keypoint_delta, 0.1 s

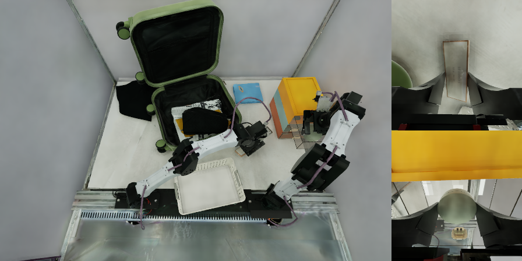R 497 776 425, -1 91 40, 100 1 1, 76. L 236 926 417, 41 88 26, 52 1 -86, 49. Camera 956, -3 87 49, 100 3 0

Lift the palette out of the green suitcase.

R500500499540501499458501498 L501496495487495539530496468
